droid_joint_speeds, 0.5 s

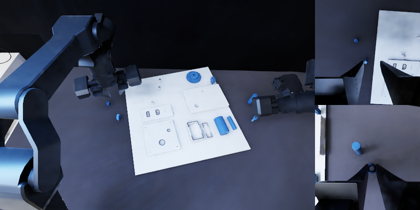R joints -8 106 67 -23 -8 -15, 433 -285 45, 49 8 -87, 16 -99 0, 12. L joints -2 117 107 -73 -3 -20, 418 244 117, 12 4 -99, 32 -95 0, 32. Camera 118 70 538, 52 6 -85, 5 -100 -4

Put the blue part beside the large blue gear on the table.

[0.00, 0.03, -0.04, 0.06, 0.00, 0.00, 0.94, 0.00, 0.00, 0.00, 0.00, 0.00, 0.00, 0.63]
